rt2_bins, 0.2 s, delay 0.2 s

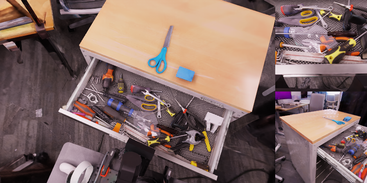R 195 24 -98, 71 4 -70, 5 -100 -1, 43. Camera 148 1 763, 31 16 -94, 45 -89 0

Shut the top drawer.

0 128 128 128 128 128 128 108
